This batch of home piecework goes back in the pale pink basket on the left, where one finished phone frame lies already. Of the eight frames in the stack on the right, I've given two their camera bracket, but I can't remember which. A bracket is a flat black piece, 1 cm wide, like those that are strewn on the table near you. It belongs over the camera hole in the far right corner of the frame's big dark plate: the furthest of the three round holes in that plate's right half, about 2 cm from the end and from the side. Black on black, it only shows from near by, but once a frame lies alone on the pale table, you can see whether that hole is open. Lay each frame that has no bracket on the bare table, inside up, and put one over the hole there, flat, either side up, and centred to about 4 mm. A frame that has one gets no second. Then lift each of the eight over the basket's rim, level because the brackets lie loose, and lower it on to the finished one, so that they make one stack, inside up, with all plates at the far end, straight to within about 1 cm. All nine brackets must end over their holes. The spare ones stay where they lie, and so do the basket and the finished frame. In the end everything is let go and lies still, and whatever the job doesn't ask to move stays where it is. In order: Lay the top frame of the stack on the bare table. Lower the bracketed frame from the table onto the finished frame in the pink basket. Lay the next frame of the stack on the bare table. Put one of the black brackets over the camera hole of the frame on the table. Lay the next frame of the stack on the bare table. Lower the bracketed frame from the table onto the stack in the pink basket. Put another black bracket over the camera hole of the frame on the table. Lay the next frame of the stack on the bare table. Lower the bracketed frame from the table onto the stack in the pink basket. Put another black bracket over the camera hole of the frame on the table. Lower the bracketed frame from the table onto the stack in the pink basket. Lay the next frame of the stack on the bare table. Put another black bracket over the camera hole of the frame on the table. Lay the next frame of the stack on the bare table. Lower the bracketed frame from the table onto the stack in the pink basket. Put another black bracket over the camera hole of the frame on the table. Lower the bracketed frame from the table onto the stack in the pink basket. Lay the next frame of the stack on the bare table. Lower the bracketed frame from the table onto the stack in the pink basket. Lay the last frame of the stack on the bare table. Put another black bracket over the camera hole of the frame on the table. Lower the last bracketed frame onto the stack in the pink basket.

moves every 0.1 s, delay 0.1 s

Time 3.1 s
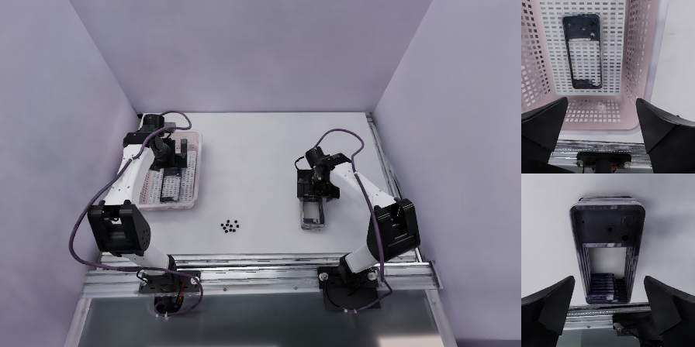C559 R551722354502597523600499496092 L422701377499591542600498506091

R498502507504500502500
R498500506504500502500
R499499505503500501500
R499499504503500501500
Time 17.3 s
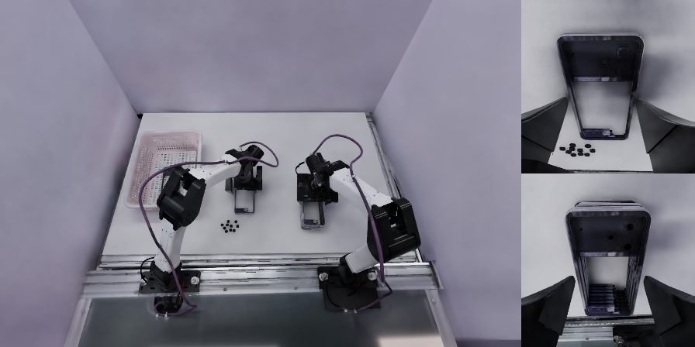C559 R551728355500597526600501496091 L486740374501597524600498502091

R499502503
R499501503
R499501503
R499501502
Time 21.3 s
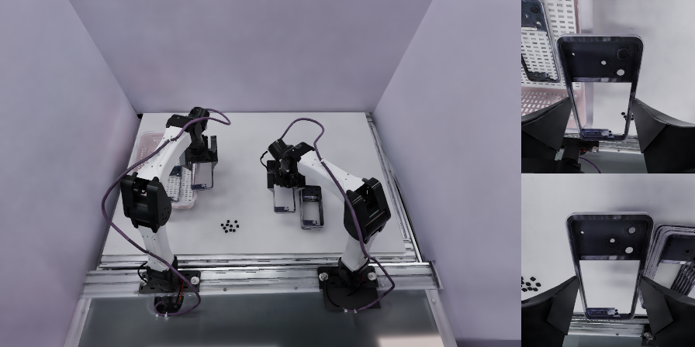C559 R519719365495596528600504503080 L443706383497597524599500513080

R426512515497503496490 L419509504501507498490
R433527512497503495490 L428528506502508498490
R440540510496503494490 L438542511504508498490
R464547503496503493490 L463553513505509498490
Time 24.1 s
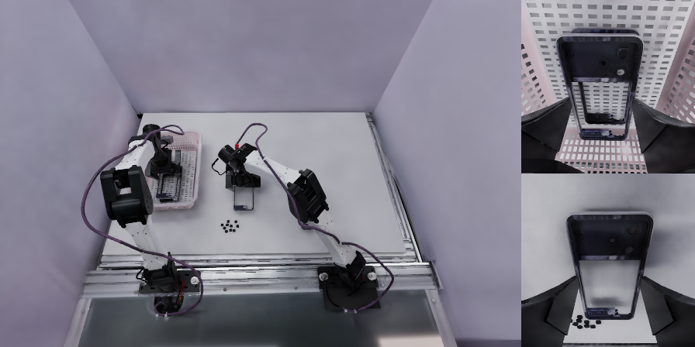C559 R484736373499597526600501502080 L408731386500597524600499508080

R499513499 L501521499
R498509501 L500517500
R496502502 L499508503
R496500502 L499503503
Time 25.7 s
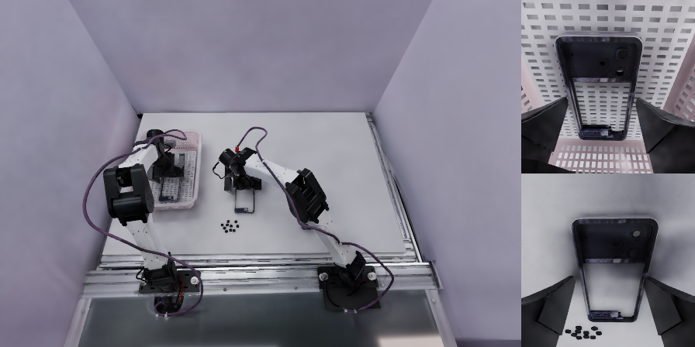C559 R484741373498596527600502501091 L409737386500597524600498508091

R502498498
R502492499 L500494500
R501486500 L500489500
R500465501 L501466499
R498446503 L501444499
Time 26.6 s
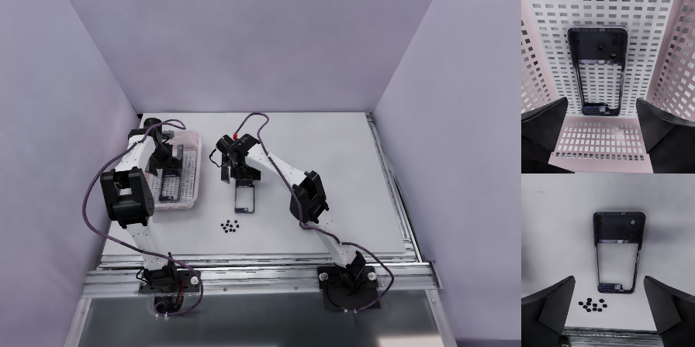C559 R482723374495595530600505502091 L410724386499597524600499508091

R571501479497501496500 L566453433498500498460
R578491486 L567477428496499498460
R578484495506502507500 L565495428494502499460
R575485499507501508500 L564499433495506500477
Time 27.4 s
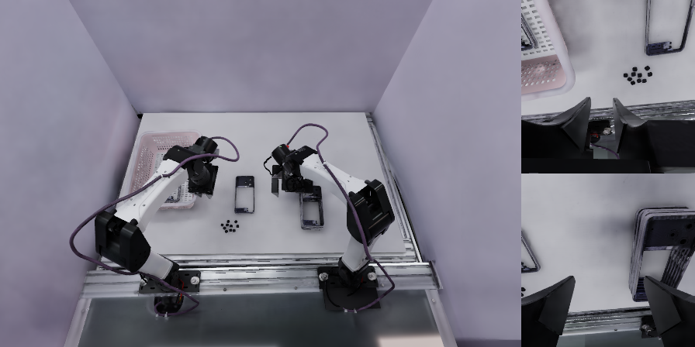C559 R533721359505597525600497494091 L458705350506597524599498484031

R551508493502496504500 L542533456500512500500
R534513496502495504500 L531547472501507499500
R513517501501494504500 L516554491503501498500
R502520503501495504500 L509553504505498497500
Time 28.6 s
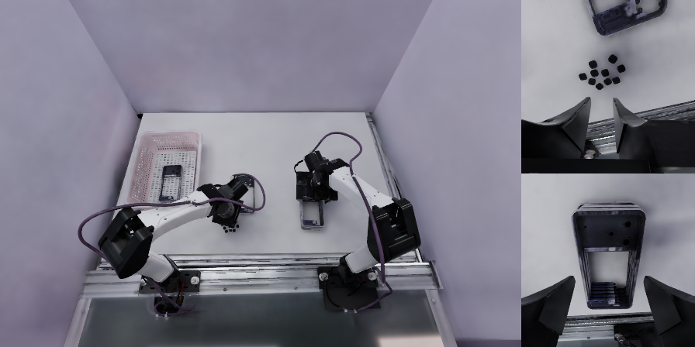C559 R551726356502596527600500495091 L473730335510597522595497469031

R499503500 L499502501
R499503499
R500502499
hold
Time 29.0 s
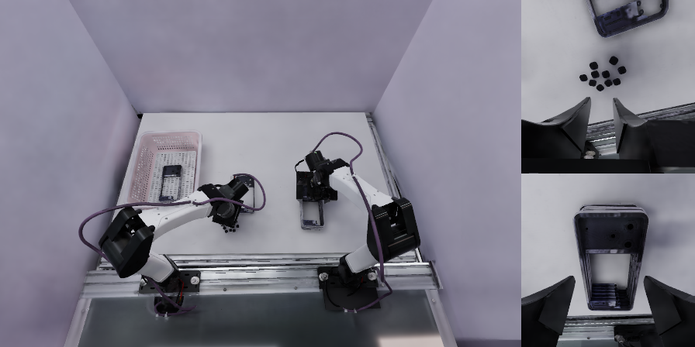C559 R551727356500596527600501496091 L473730335509597523595498470031

hold
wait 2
L499500503500497500490
L498500507500494500490
L497501518500486500492
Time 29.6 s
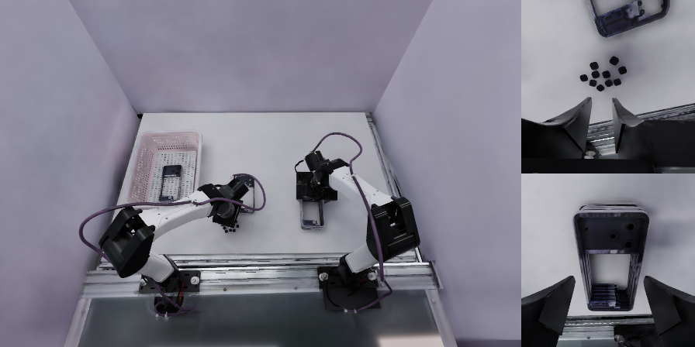C559 R551727356500596526600501496091 L473730335509597523595498470029

L496501527500479499500
L497507528501479499500
L502510526503483497500
L506511518504490497500
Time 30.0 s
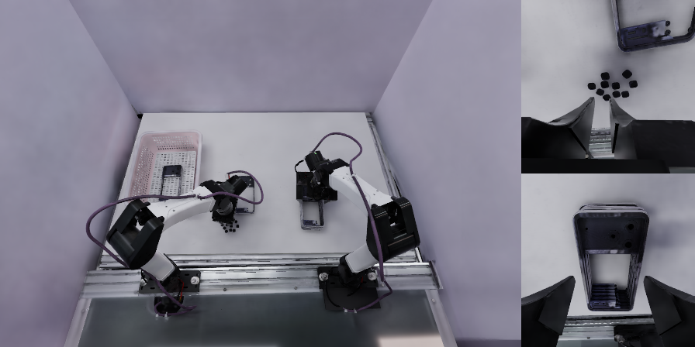C559 R551727356500596526600501496091 L470735339502598520599501485021

L506512514504495496500
L503509510503496497500
L500506506502497498500
L500501506
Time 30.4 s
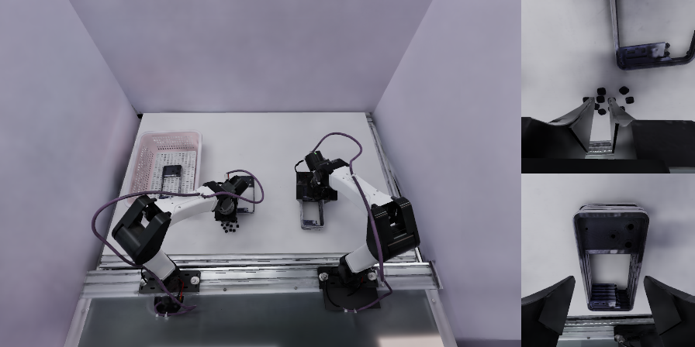C559 R551727356500596526600501496091 L472739341503597523599499490021

L499499506
L498499504
L498499503
L498499503
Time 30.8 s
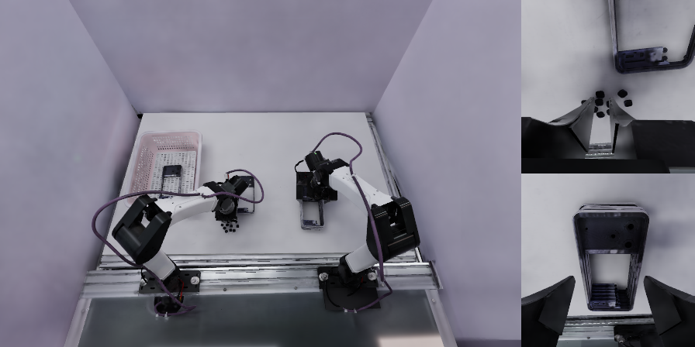C559 R551727356500596526600501496091 L472739342504597524600498491021

L499499502
hold
hold
hold
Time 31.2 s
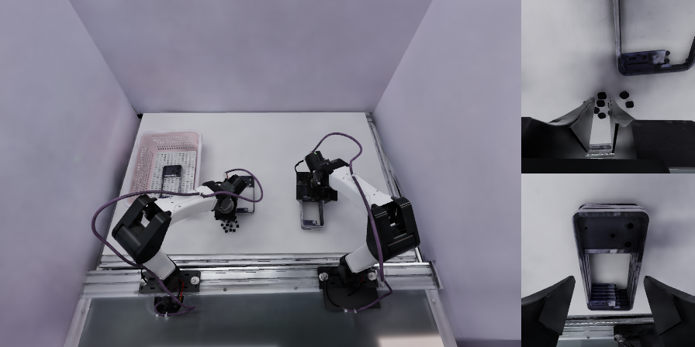C559 R551727356500597526600501496091 L471739343504597524600498492021

hold
L500501500
L500503500
L500504500
L499506500
L499505499
L499504499
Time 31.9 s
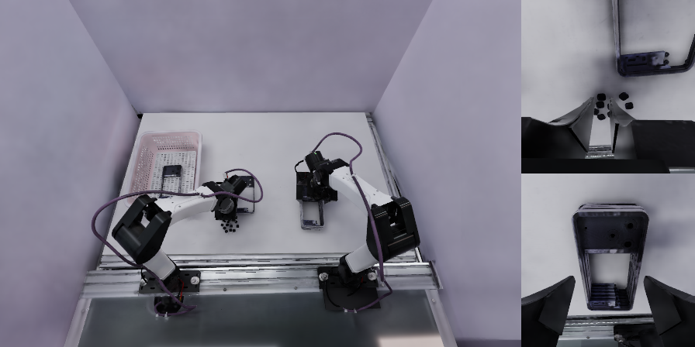C559 R551727356500597526600501496091 L472739343505597525600497492021

L499504499
L499503499
L499503499
L499503499
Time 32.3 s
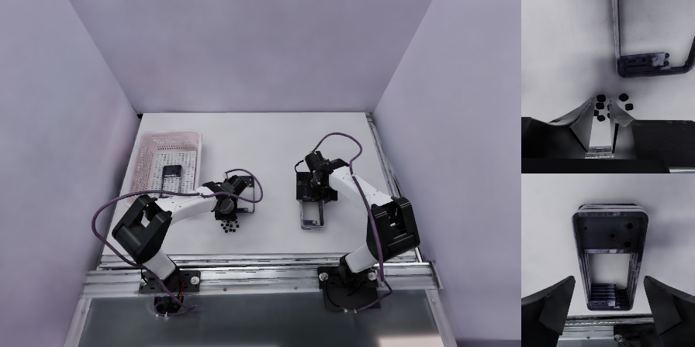C559 R551727356500597526600501496091 L472740343505597525600497492021

L499502499
hold
hold
hold
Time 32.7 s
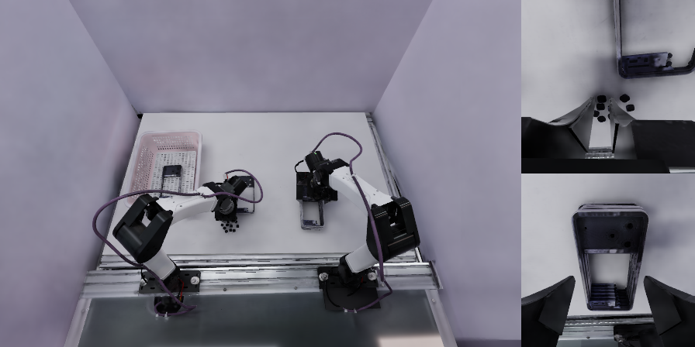C559 R551727356500597526600501496091 L471740343504597524600498492021

L500503500
L500506500
L500507500
L500506500
L500506500500501500479
L500506500500501500479
L498506500499500501487
L497506499499500502492
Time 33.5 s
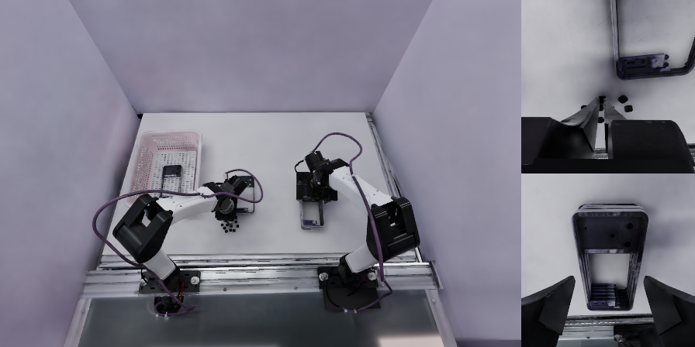C559 R551727356500597526600501496091 L472740343505597525600497492009

L497506498499500502492
L497506498499500502492
L497506499
L497506499
L498501498
L497495498
L497480499
L497465499
L503462507
L510463519
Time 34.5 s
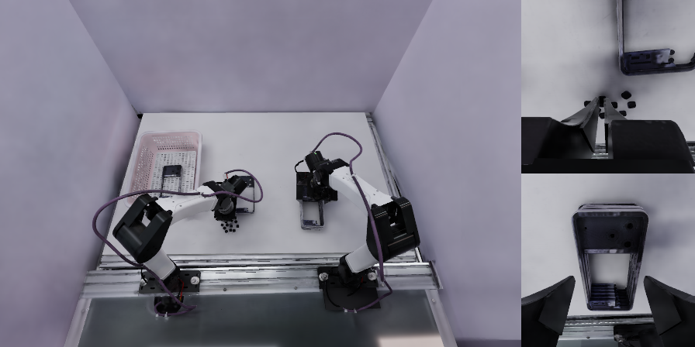C559 R551727356500597526600501496091 L471738342503597523600499492009

L521472539502498499492
L528483554500497500492
L535492568498496501492
L538495573498496501492
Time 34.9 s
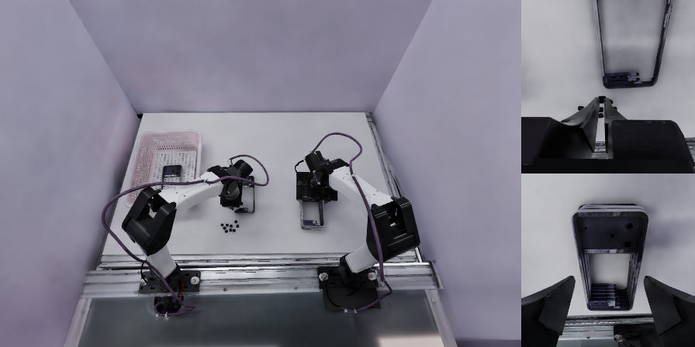C559 R551727356500597526600501496091 L478731355504597525600497496009

L535495566499496501492
L532496557499497500492
L520499534
L510502517498498501492
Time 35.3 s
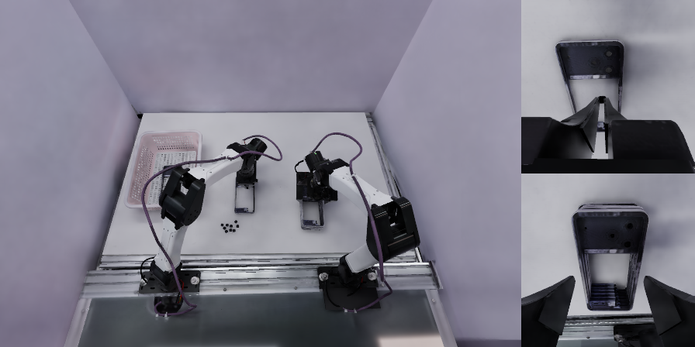C559 R551727356500597526600501496091 L490734378503597526600497500009

L501500502498499501492
L500494499
L502491501
L502491502
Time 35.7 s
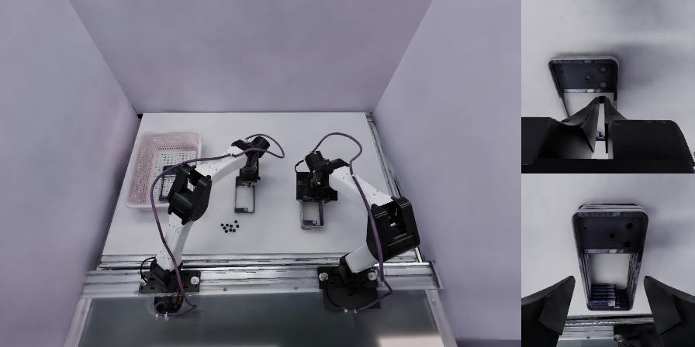C559 R551727356500597526600501496091 L491736380501597524600498501009

L502491501
L502491501
L502491502
L502492502
L502494502
L501497500
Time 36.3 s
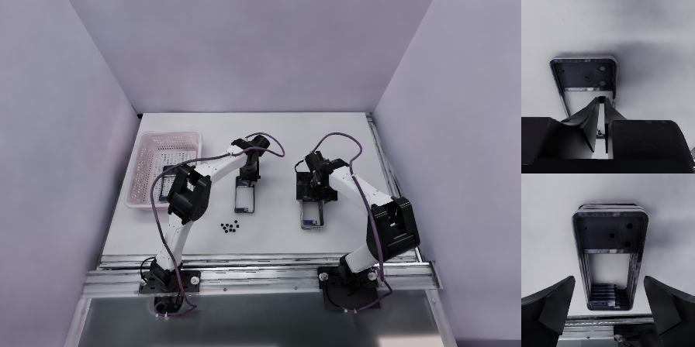C559 R551727356500597526600501496091 L491735381502597524600498501009

L500498499
hold
hold
hold
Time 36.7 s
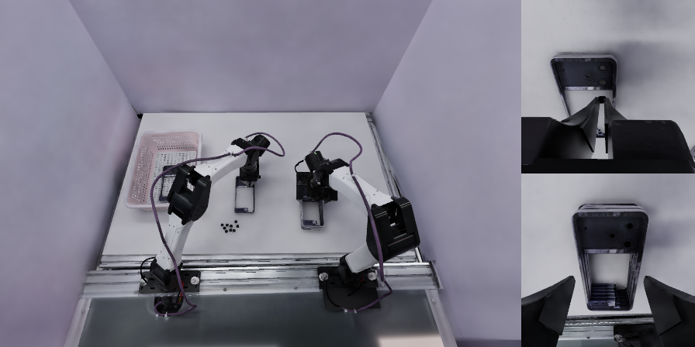C559 R551727356500597526600501496091 L491735381502597524600498501009

L501499506
L500498511
L500500522
L498507530499499501492
L496519522497500502492
L495526509495501503492
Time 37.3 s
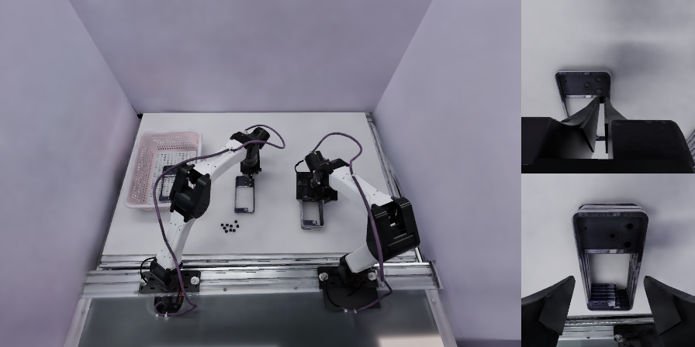C559 R551727356500597526600501496091 L493731389504596528600495504009

L495524496495503504492
L499518495496503502492
L500515495497504502492
L500514495497503502492
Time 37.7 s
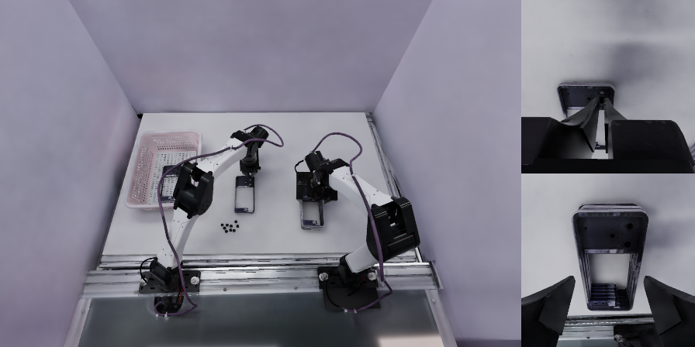C559 R551727356500597526600501496091 L491734391502596526600497505009

L500514495497503502492
L500514495497503502492
L500514495497503502492
L500513496497503501492
L500510497498502501492
L500506498
L501502498
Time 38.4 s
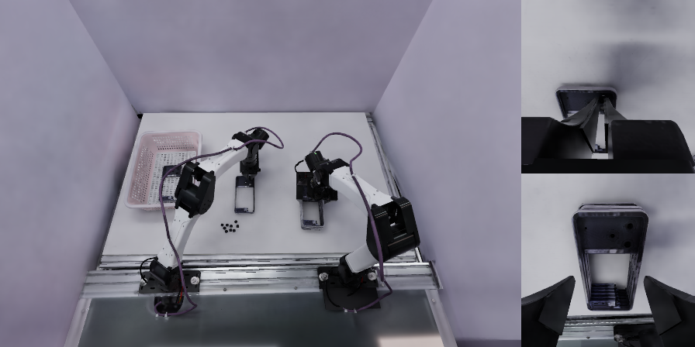C559 R551727356500597526600501496091 L491738390501597524600499503009

L500501499
L501500500
hold
L502498501
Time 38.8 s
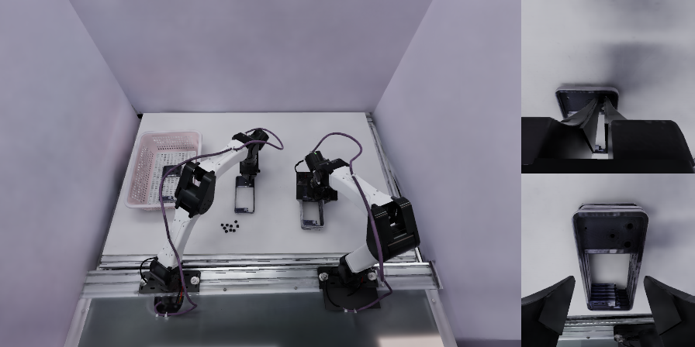C559 R551727356500597526600501496091 L491738390500597523600499503009

L501499501
hold
hold
L500498500
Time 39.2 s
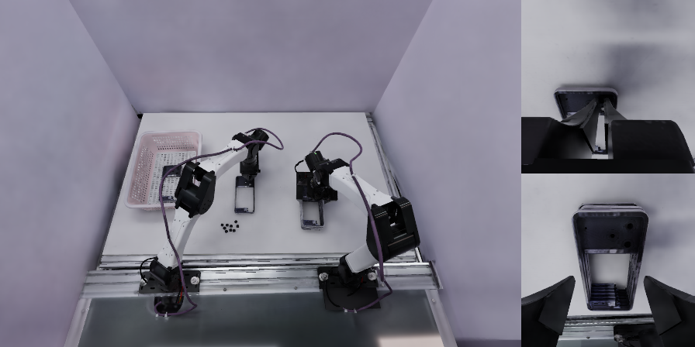C559 R551727356500597526600501496091 L491739390501597523600499503009

L500498500
L500499500
L500500500
L500499500501500500514
L500499500501500500506
L500499500501500500505
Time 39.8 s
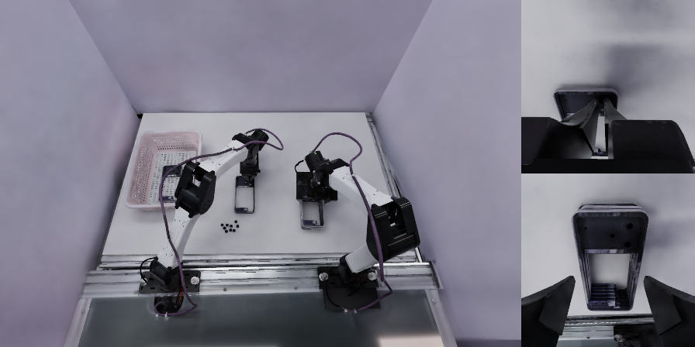C559 R551727356500597526600501496091 L491739390501597523600499502013

hold
hold
hold
hold
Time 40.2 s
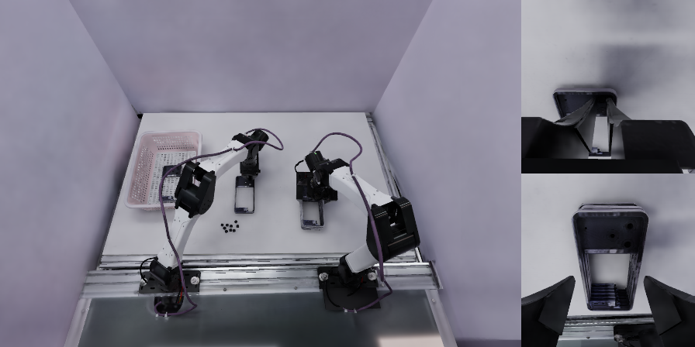C559 R551727356500597526600501496091 L491739390501597524600498502015

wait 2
R500502500 L499494500
R500503500 L499489500
R500508500 L499475500
R500512500 L499462500
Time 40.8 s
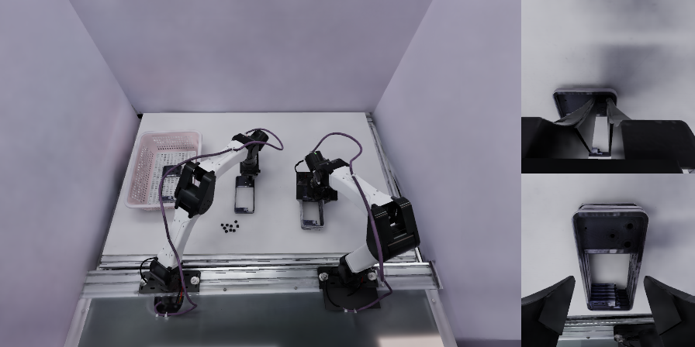C559 R551727356500596526600501496091 L491739390501597524600498502015

R500514500 L499460499
R501515498 L499465499
R502516495 L493478482500500500540
R503515493 L489482468500500500540
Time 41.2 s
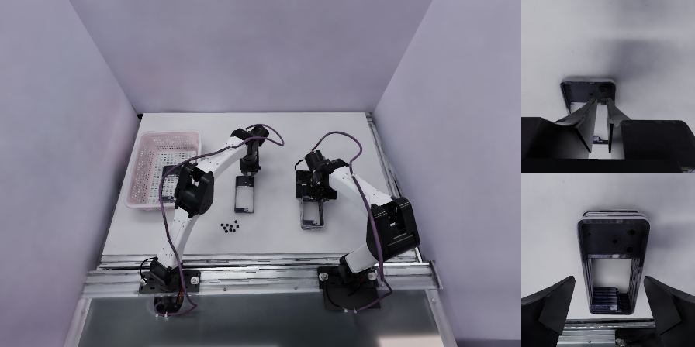C559 R550727358499596529600502496091 L491733390501597524600498502015

R503514493497500499500 L487483457501500499540
R503513493497500499500 L493480460504500497540
R503513492497500499500 L501489478507499495535
R503511493497500499500 L505502492507499496521
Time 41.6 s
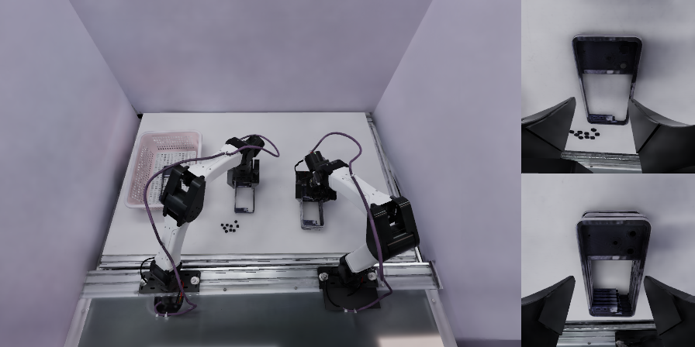C559 R550728357499596528600502496091 L485732374498598519600502501080

R502507496 L507509504506498496500
R500502500 L506512508504498497500
L507504508504498497500
L507500508503499498500
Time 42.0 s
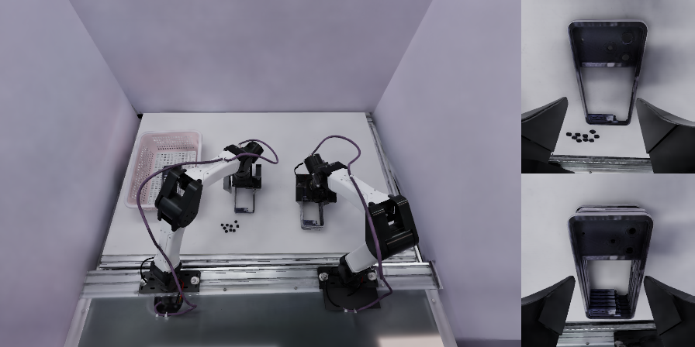C559 R551731356500596526600501496091 L484734372500598521600500501091

L505499506502499499500
L504499505
L504499505
L504499504
L504498504
L504498504
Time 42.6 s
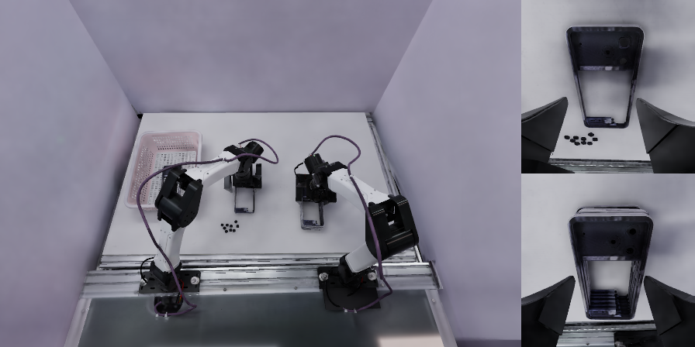C559 R551731356500596527600501496091 L485735373501597523600499502091

L504499504
L503499504
L502500502
hold
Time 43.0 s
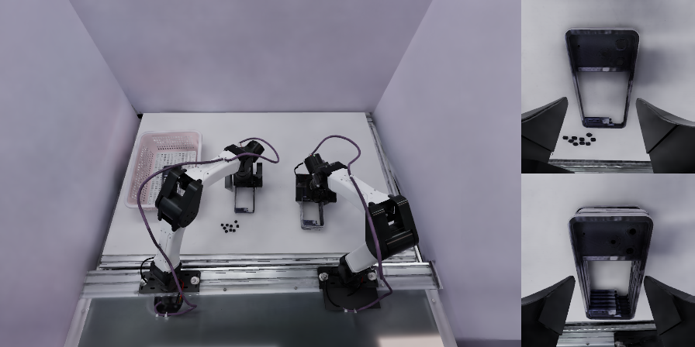C559 R551731356500596527600501496091 L486734374501597524600498502091

hold
hold
hold
hold
